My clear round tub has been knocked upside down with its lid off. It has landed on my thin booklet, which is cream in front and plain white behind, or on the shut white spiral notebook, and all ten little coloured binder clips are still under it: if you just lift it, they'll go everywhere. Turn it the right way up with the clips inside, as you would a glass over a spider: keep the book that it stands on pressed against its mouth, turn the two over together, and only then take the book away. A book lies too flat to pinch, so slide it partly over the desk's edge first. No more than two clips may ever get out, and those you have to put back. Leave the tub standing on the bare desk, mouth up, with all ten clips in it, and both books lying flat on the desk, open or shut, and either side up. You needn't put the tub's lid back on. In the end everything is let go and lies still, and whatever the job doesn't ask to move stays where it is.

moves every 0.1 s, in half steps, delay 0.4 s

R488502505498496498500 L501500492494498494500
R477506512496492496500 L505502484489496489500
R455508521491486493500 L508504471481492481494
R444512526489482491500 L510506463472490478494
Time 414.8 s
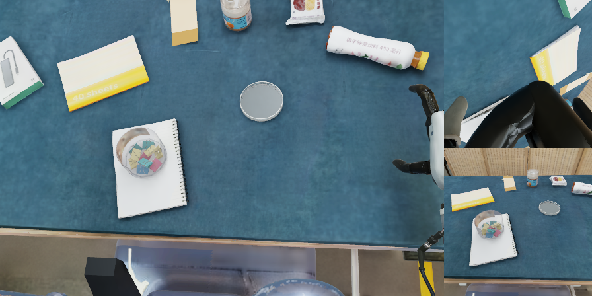C566 R553655322445559559517439577105e568599240 L353676346551577539502454589105e331601267

R440512528487480491500 L509504459470490476494
R440512528487480489500 L511504459470490474500
R440512530487480489500 L513504461470492476500
R442512528487480491500 L511504461472492476500
R442512528487480491500 L511504461472490476493
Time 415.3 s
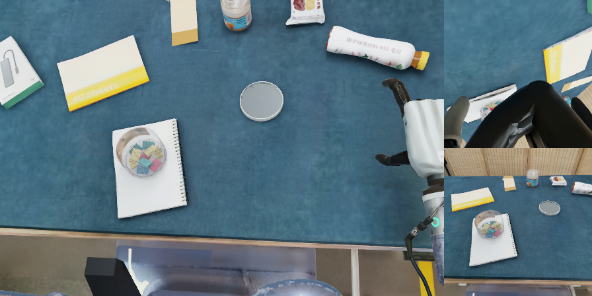C566 R544657326443566550506443582105e568597244 L355676340560574531491468594101e331594266

R442512528489480489500 L509506459470490478493
R440512530489480489500 L511504461470492476494
R440512530489482489500 L509504459470492476500
R440512530487482489500 L509506459470492478495
R440512528487480491500 L509506459472492478500
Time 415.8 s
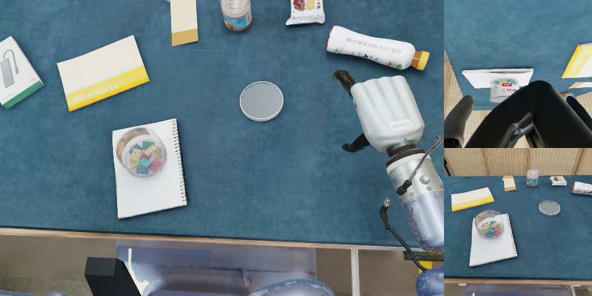C566 R529660333443576532486453587105e566591254 L358677330575564519478496597092e332581266

R440510528489480491500 L509506459472492478495
R442512528489480489500 L507508459470492478500
R440514530487482489500 L507508461470492478495
R440514528487482489500 L507508461472494478500
R438516526489480489500 L507510459472494478495
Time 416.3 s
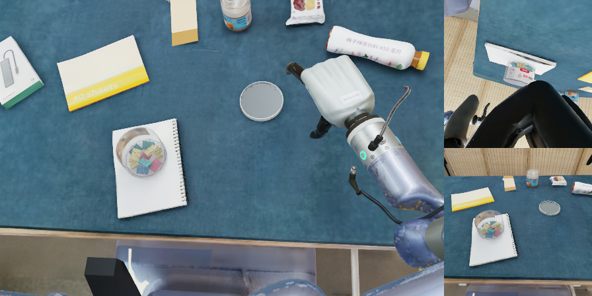C566 R513663340446583514467464587105e563586265 L362678320587548512472527592083e335572266

R436518526489480489500 L507512459473494480500
R433520524489482491500 L509514459473494480495
R433520522489482491500 L511516459472494478500
R435522520487482491500 L513516461472494476495
R433522520489482491500 L513516461472494476500
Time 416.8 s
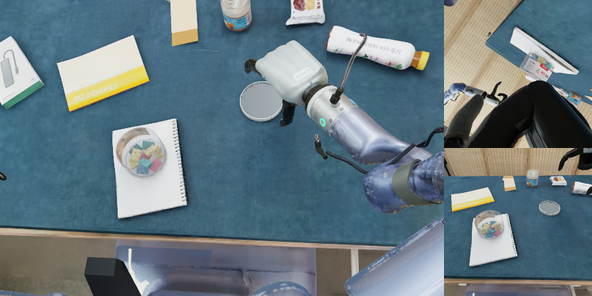C566 R500666347453588498451475584105e557583275 L365679312595530511474553581074e337568268

R433524517491482489500 L515520461472494476495
R433526515491482491500 L515522461472494476500
R435528514491484491500 L520524463472494476495
R437530512491484491500 L520524463474494476500
R434530508491484493500 L522528462474494474495
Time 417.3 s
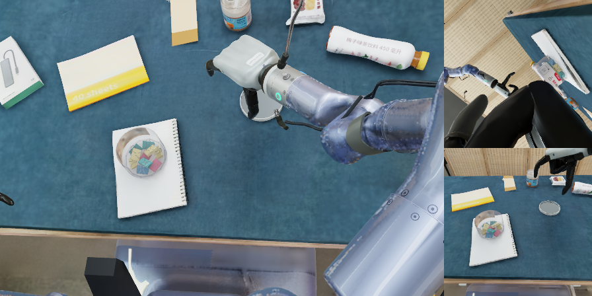C566 R482672353463591481436489576105e547583288 L369682302598510515483578560063e337573275

R436534508495482490500 L522534464472494474500
R436536506493484488500 L526538464472494474494
R442532506493484490500 L524536466474494476500
R462520505497488492500 L516524475483496483500
R472518504499490492500 L513520481487496487500
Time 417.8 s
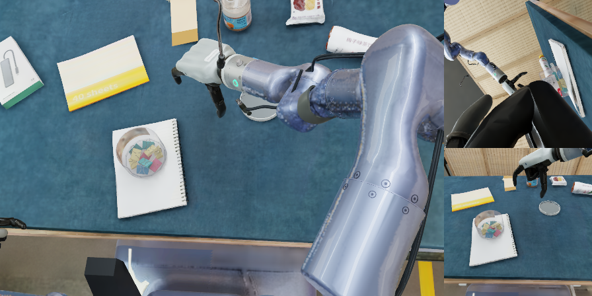C566 R465679357471591469426499568105e534587298 L373688294597492523499593538053e337587281

R470516506498492496500 L511520483487496487500
R470514504500490496500 L513520481487498489500
R476512502500492496500 L511516483489498491500
R482510501498496496500 L509510487491498493500
R486510501498496496500 L507510489493498492494
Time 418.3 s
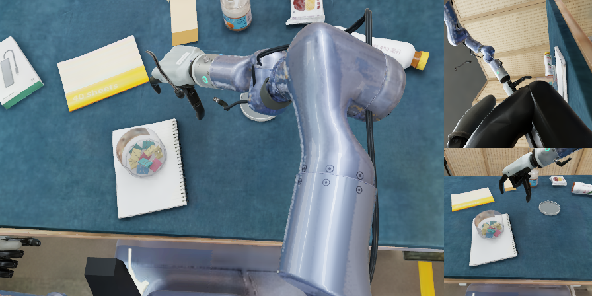C566 R455685358479590463421507561105e520589304 L377694289593481530512597522047e337601283

R486508501 L505508492494498494494
R486508501500496498500 L505508490494498494500
R486508501498496498500 L505508490494498494500
R488506501 L505508490496498494500
R492504501 L504504494
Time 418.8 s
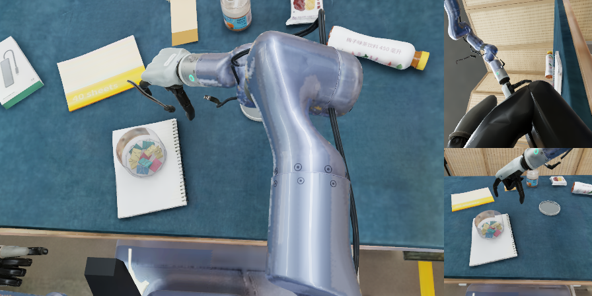C566 R449688359483590460419510557105e510591306 L380698285591476535520597514042e338610281

hold
hold
hold
hold
R506516500500498498500
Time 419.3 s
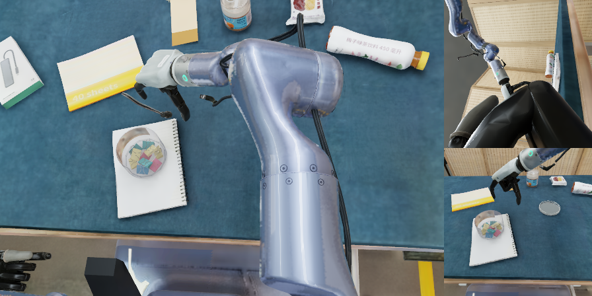C566 R446689359485590459418511555105e506592306 L381700284589474537523597511040e339614280

R510532499498498496500
R518556499493500492500
R524568498493500492500
R518554497498498494500
R512542493498498496500
R506538498498500496500
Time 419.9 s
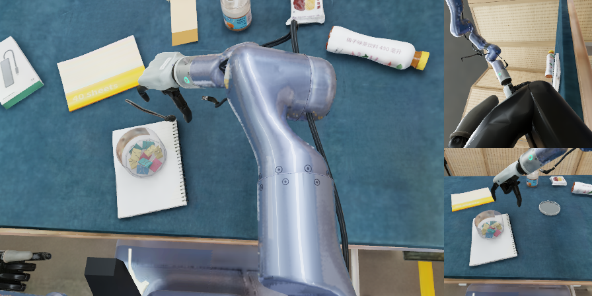C566 R447692359486590458417513555105e505594306 L381700284589474537524597511040e339614280

R506536496
R504526494
R503512490
R503504484498498498500
R502500470498498500500
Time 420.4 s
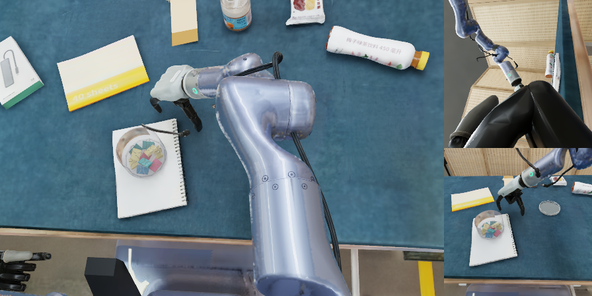C566 R450705359491589455418519554105e501605306 L381700284589474537524597511040e339614280

R501500458500496500500
R499500448496498502500
R501498448498496502500
R501500448498496502500
R501500448496498502500
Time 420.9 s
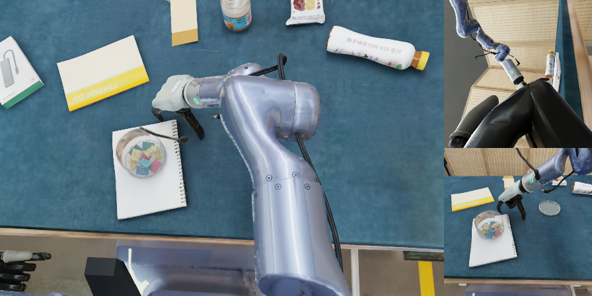C566 R451708354494589455416520551105e503605306 L381700284589474537524597511040e339614280

R500500446498496500500
R500500446498496500500
R500502446496496500500
R502502446
R503500458496498500500 L502504500
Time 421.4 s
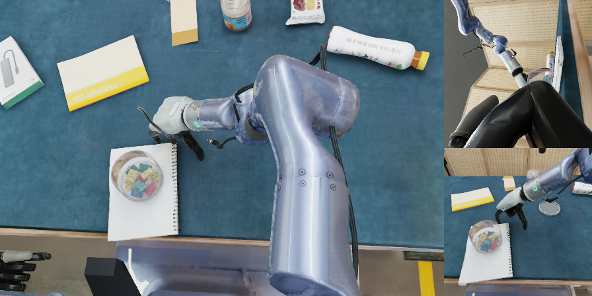C566 R450708341496589455413519546105e513602305 L381700284589474537524597511040e339614280

R502500468492502503500e527512490 L506506502
R506478496506492502500 L512510503
R507458508512488505500 L514512505
R491444509521480509500 L518512505
R476442496525474510500e520476495 L518512507
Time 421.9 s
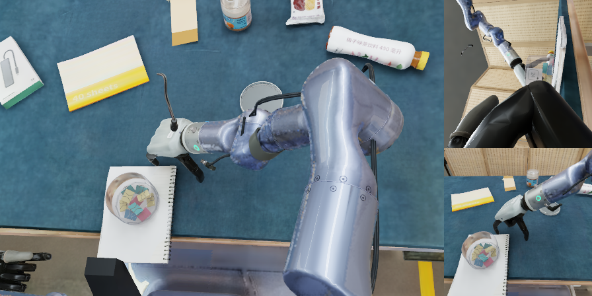C566 R450708330498589454412520543105e524604303 L381700284589474537524597511040e339615280

R465444484525472512500 L518514507
R467446486525474512500 L519514509
R471454484525474510500 L518514507500500500505
R477460486525476510500 L516512507500500500505
R487478491516486507500 L510508505
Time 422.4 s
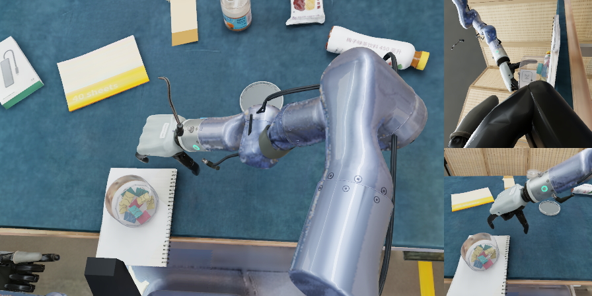C566 R447696329499595468405509529105e528599302 L384703284589474537524597510040e340616281

R489482491516484507500 L513508507
R489482489521480509500 L515510507
R491486491515484507500 L513506507
R495490488515484507500 L512508505
R495492490520478507500 L515510507
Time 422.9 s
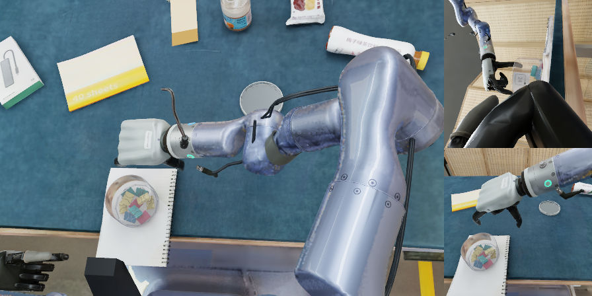C566 R441687326495599487401497510105e532598300 L388706284589475537524597510040e342618281

R497494490515484507500 L512508505
R499496492514486505500 L510506505502500500505
R497494490516484507500 L510508505502500500505
R497496490516482507500 L513508507
R497496490516484507500 L511508507
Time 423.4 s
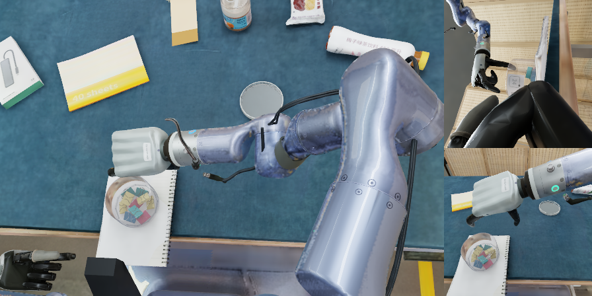C566 R439684323490599501401490492105e532599300 L391708285589475537524597510040e343620282

R497496490516484507500 L511508507
R500498494508490503500 L506506506
L502502504
hold
L500500504
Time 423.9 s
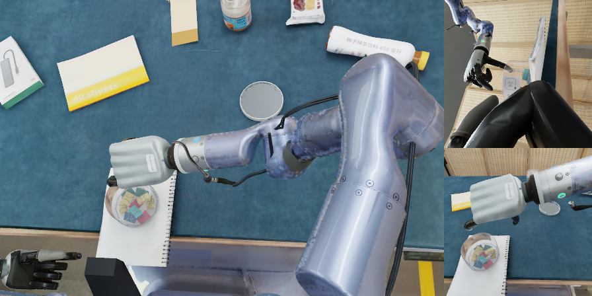C566 R438682321483598514404487476105e532600300 L393710285589474537524597510040e344621282

L500500504
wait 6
R498502496506494502500 L508500501
R493504490510488503500 L516500501
R487508481514478505500 L528498502
R482510477520470507500 L534498504
R480510475522466507500 L536498506
